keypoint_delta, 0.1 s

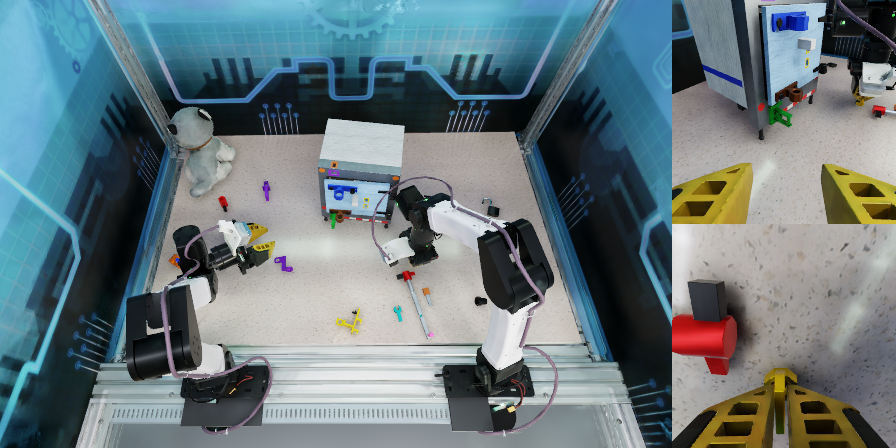R 199 959 461, 0 100 0, -32 0 95, 4. L -179 835 459, 84 14 52, 52 -1 -85, 38. Camera 984, -1 86 51, 100 1 0

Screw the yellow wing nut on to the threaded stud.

R499486499498499507501499499 L500500500498500503503500496
